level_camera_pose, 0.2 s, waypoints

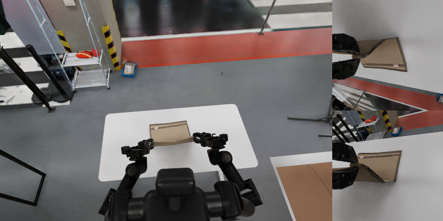R 177 1180 584, -42 75 52, 11 61 -79, 9. L -108 1181 545, 33 73 60, -10 -61 79, 9. Camera 1392, -1 82 57, 100 1 0
R544795396458575552511561421009 L473795386533573560490439579009

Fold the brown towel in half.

R544794402458574552511561422000 L472794393533572561490439578000
